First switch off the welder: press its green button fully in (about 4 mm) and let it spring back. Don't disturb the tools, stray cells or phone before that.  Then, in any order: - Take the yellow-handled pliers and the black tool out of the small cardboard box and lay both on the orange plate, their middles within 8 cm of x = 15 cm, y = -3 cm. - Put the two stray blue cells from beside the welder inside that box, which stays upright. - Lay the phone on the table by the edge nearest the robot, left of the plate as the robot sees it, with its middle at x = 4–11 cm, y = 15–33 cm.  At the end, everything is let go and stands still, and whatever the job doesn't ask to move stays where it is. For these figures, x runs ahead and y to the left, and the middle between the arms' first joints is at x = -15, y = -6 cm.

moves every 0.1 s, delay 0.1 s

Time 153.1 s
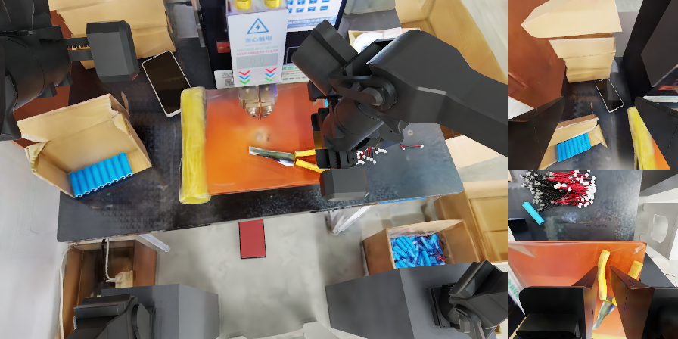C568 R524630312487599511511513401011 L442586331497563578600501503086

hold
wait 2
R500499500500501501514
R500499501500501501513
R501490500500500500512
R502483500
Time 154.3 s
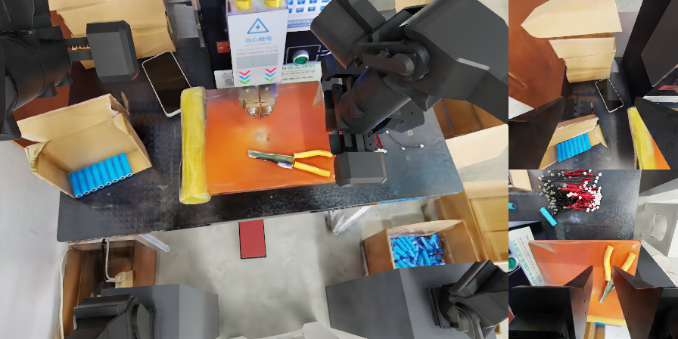C568 R528620315485598513509514401023 L442586331497563578600501503086

R531503533
R536511542498499500500
R537515546497499500500
R537520549496500500500
R536521549497500499500
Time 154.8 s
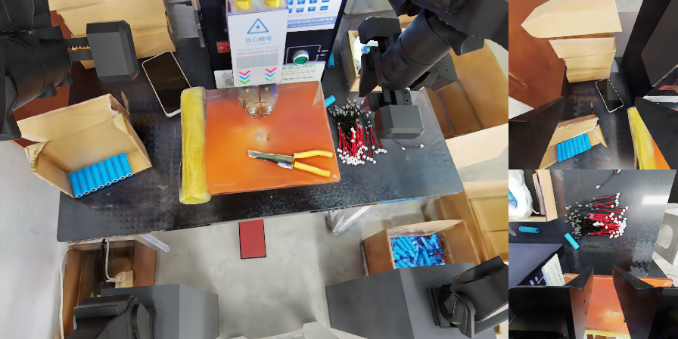C568 R544624334484598509510511401023 L442586331497563578600501503086

R533524549497499500500
R531525549497499500500
R527527547497500500500
R524528544497500500500
R518527534
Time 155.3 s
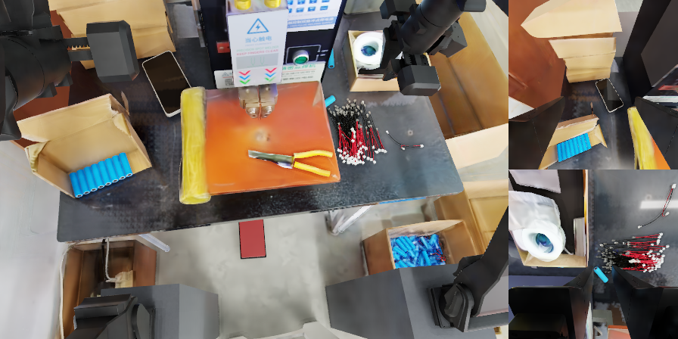C568 R560637358484599504510505401023 L442586331497563578600501503086

R514526526
R509522516
R505517511
R503508505
R500502501
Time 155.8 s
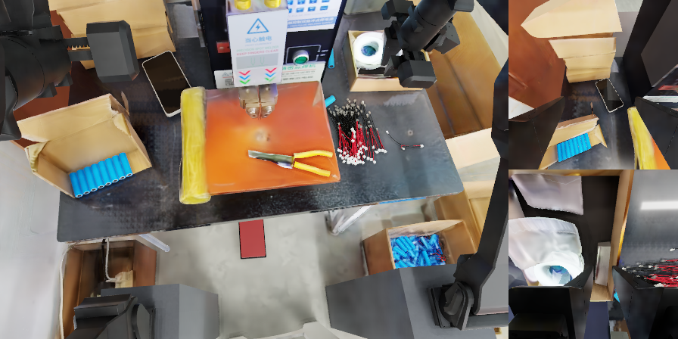C568 R565647368484599502510504401023 L442586331497563578600501503086

R499502500
hold
hold
hold
R498504499499501500477 L500507506498500499500
R496506498499502500477 L499513512497499498500
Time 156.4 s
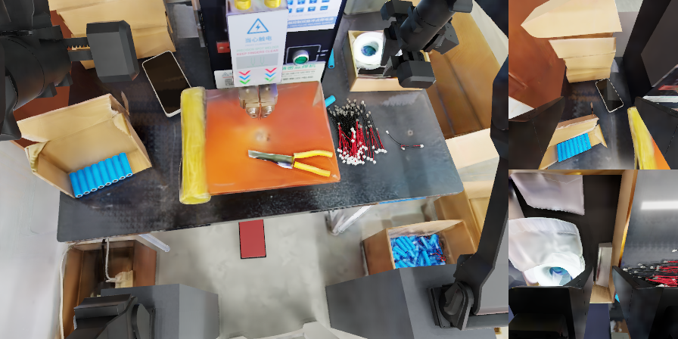C568 R565648368484599502510504401016 L442586332497563577600501503086

R495507498499502500490 L499525523494498496500
R495506498500502500500 L498533530492498495500
R498509500 L498542538490497494500
R500514501 L498546542489496493500
R500510501 L500549542490496492500
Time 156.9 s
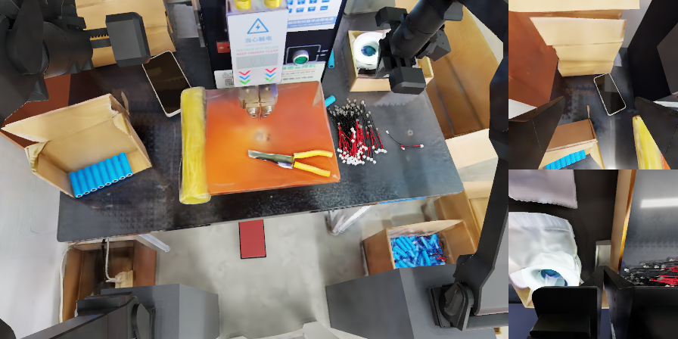C568 R563652367483599502507504400000 L441602346500573568600494507086

R500505499 L501550541491496492500
R501504501 L503552539492494493500
R500504502 L505553537493493494500
R500504504 L508551534495492496500
R500505505 L510550530495491498500
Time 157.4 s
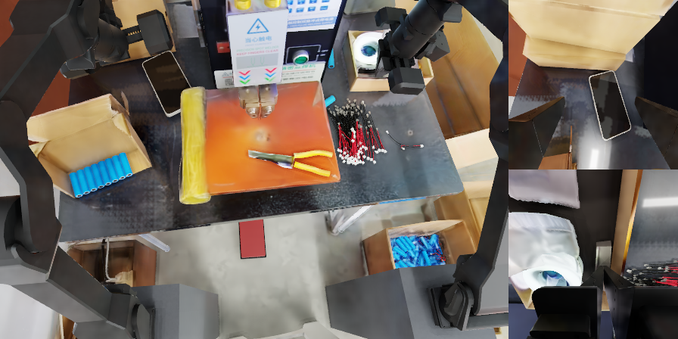C568 R563652368483599503507504400000 L442629365503582557597484518086

R500504505 L513541524494492500500
R500504505 L513534519493493502500
R500504503 L511522513494495502500
R500504501 L509515508495496502500
R501496499 L505507504497498501500
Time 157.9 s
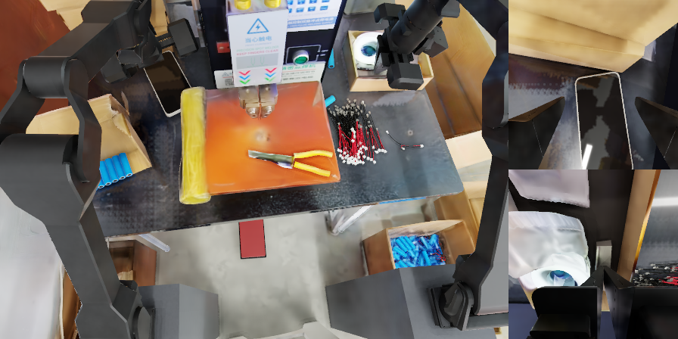C568 R563652370483599503507504400000 L448647375496588548594488531086

R502488498 L502502502
R506486499
R509486499
R506492500
R503497500
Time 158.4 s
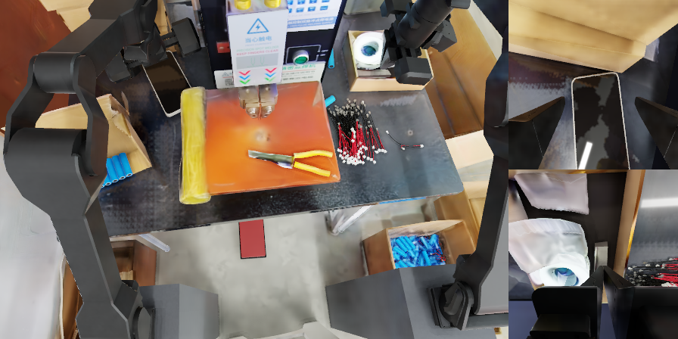C568 R565648370483599502507503400000 L448648375494588546594489533086

hold
hold
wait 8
R505502502498501502524 L499505501499499503500
R509503503497502503524 L498509504498499505500
R508506502497502503519 L497515504499499505500
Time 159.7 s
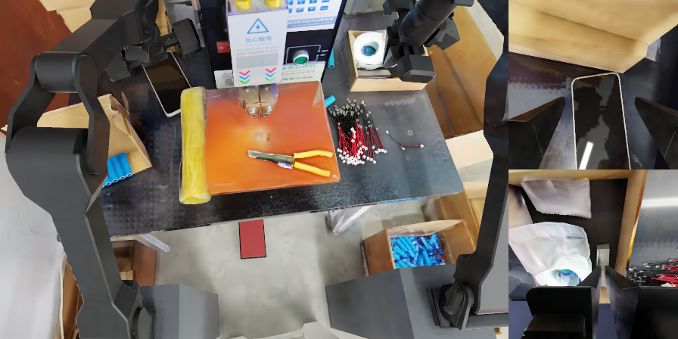C568 R567648371482598501506502400015 L448649376492589546594491533086

R504509500497502502500 L498518502
R500512501 L498518501
R498513500 L500516500
R497512500 L500509500
R498511500499500500500 L500504500
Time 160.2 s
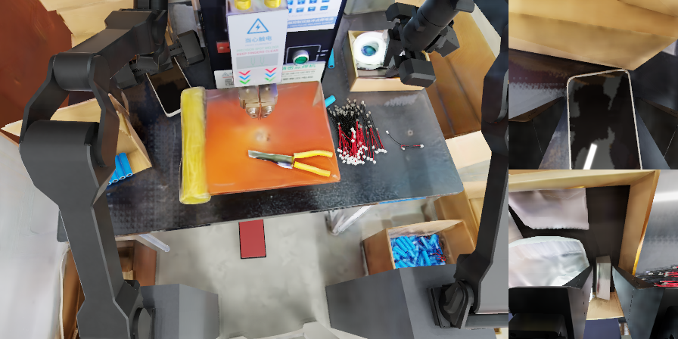C568 R568653371480598498504499400024 L448657376489589545594494534086

R498505500
R499502499
hold
hold
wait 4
R501500500500500500476 L499500499499500500477
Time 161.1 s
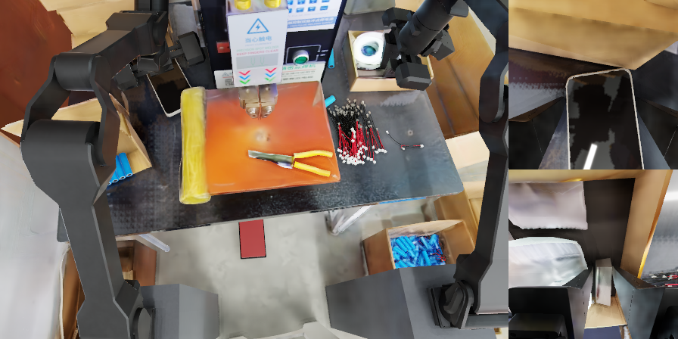C568 R568655371480598497505498400024 L448657377489589545594494534086

R500500500500500500476 L499500499499499500477
R500500500500500500485 L500500500500500500488
R500500500500500500486 L500499501501500500491
R501500500500500500486 L500500500500500500491
L500500500500500500491
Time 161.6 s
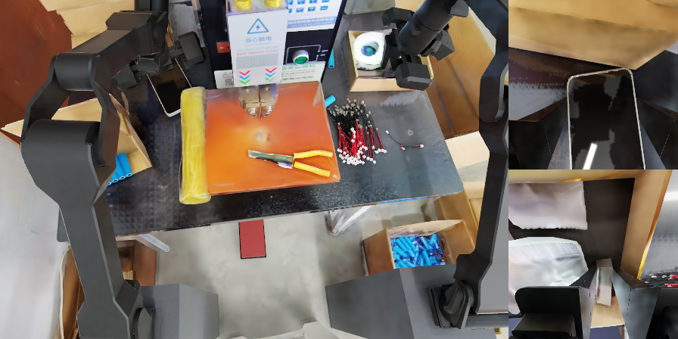C568 R568655371480598497505498400015 L448657377489589545594495534072

hold
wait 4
R500491500 L500491499
R500482499 L499483498
R499470498503500500490 L493476494503500501490
R499464497505500501490 L487474491506500502490
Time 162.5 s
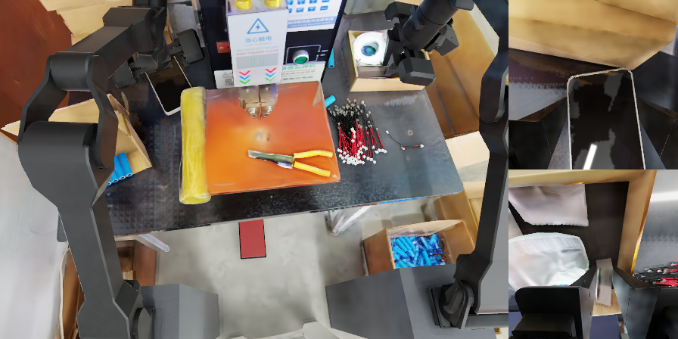C568 R568650370480598498504499400015 L447653376489589545594495534072

R495464492504501501490 L482465489509495498490
R491467486 L478457490512489493490
R482469474499502501490 L480446491515487489490
R474469464498502502490 L484442491517489487490
R467472455498502503490 L495444490511497489490
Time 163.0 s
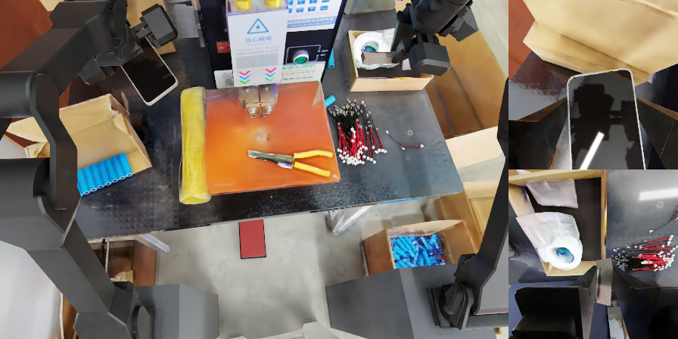C568 R563632363479598501502502400015 L438633371489580559587480544072

R463474451498502503490 L504449491505504491490
R460479451501501502490 L515453486497511495490
R458481452503501501490 L522456481493515498490
R456487455502499500490 L523464475491520502490
R454490458501498499490 L522471472491522505490
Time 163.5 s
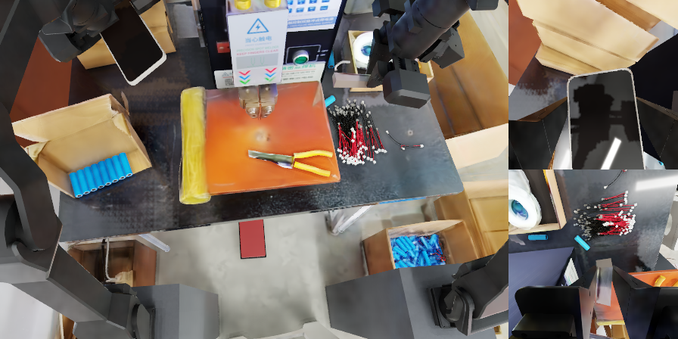C568 R543620340476597503500503400015 L443609364505580560589470533072

R459499467498496498490 L518480466492528509490
R463505475496496498490 L514484462494532511490
R473513485496497498490 L508491459496536512490
R479518491497497499490 L504495457498538512490
R487520496 L500501455500539512490
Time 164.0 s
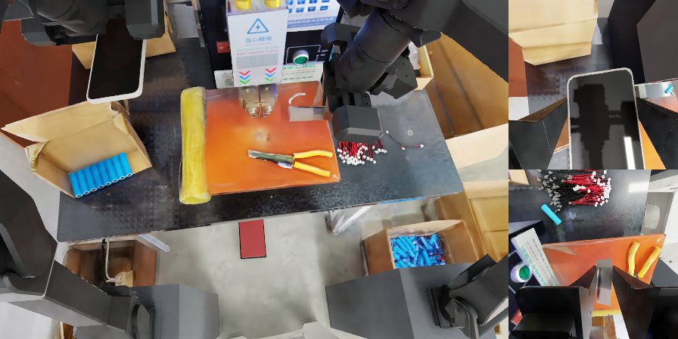C568 R526620326479598498505499400015 L451601349518588545598484491072

R492519499 L499504454501540511490
R496516500 L496508451502540510490
R497515500 L496511450502541509490
R498508500 L496517447501540507490
R499502500 L496522446500539505490
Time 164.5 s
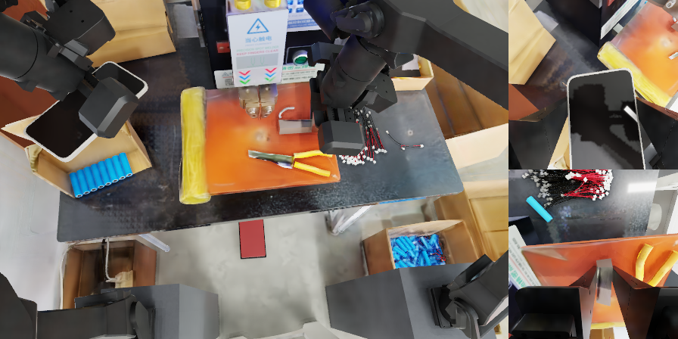C568 R522629325479598497507498400015 L451603324529591529570500429072

L497531447499535503490
L497538448498531501490
L497545458497523500490
L497548466496517499490
L496551479497513498490
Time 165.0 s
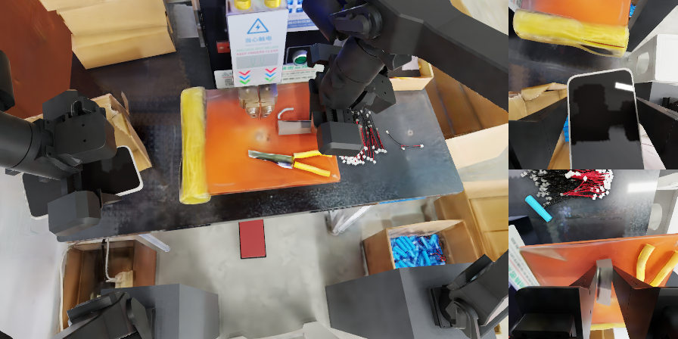C568 R522630325479598497507498400015 L450622295538592506517500401072

L494554488498510498490
L496551499499509497490
L498548506500508497490
L500537507501506497490
L500528505501504498490
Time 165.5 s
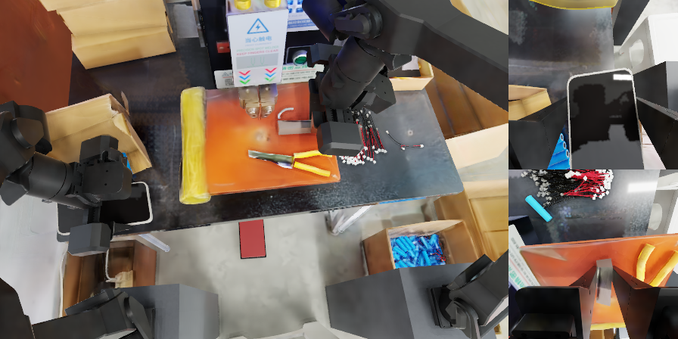C568 R522630325479598497507498400015 L448646292542591498500498400072

L500520503
L500518502
L500516501
L500515500
L500508500
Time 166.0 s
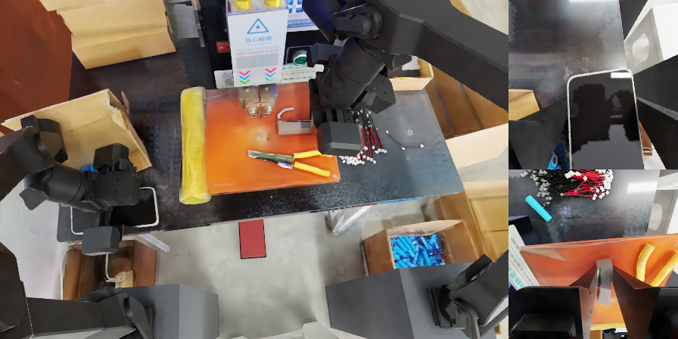C568 R522630325479598497507498400015 L448657293543590498498498400072

L500502500
hold
hold
R500500500500500499529 L500501500500500500514
R500500500500500499529 L501500500500500500513
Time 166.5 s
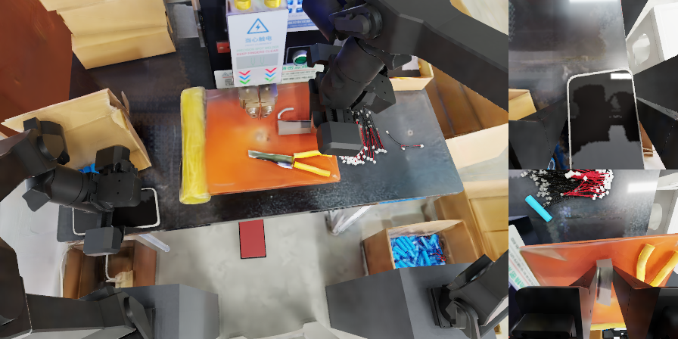C568 R522630325479598497507498400016 L448658293544590498498498400073

R501491500500500500526 L501492499499500500510
R502483500500500500505 L500484499
R505478501501501501500 L499473499500499501500
R507478501 L499467498501498502500
R511485506503503503500 L501461500
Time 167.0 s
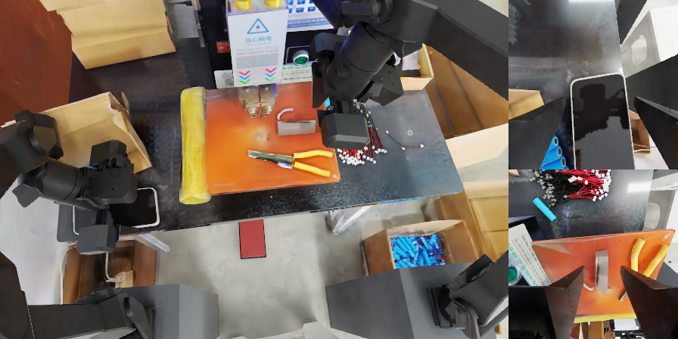C568 R523623325479598498506499400044 L448650293543590498498498400083

R514492509505503504500 L503459501500499501500
R521503517507504506500 L507463504
R526511523509505507500 L510469506501501499500
R528523532508504507500 L509479506501501498500
R528530538506502506500 L507484506500501498500
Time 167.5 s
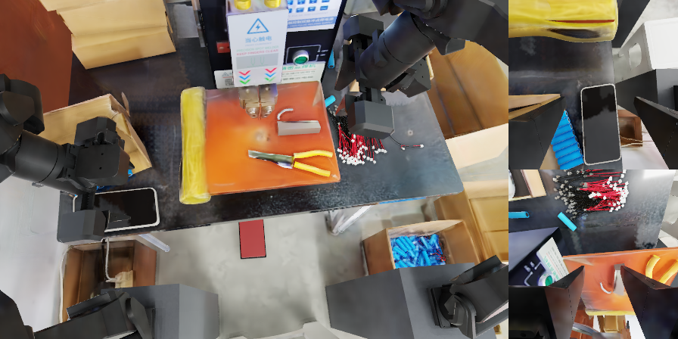C568 R533623334470595510498510400044 L450633294542591498499498400083

R521535539503498504500 L504492503
R515537537501496502500 L502497501
R506534528500496500500
R502531522499497500500
R498522514
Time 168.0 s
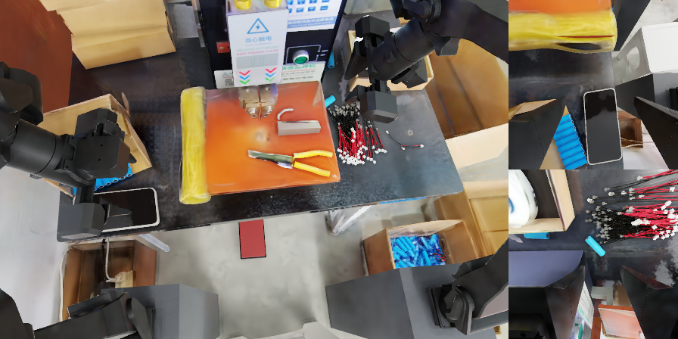C568 R541640351464593513501514401044 L452630295544590497498497400083

R497517508
R498509503
R499504500
hold
hold
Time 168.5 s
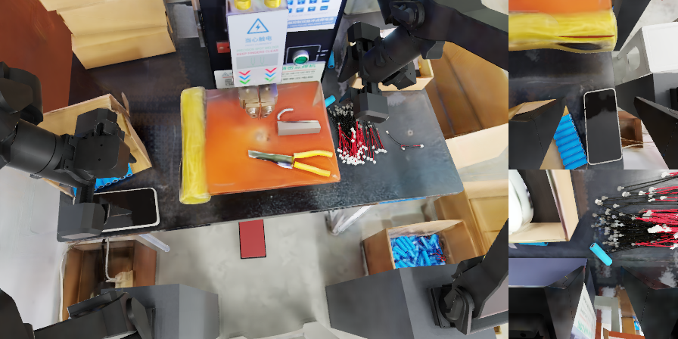C568 R541646354464592512502513401044 L452630295544590497498498400083

hold
R496509501
R493517502499500499500
R491525502
R491526503
R492522503
R494518502
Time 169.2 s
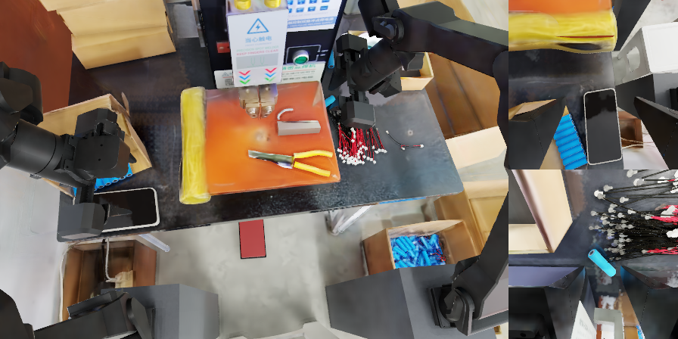C568 R537655355465593511502512401044 L452630295544590497498498400083

R496510500
R499504500
hold
hold
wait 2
R500500500500500499460
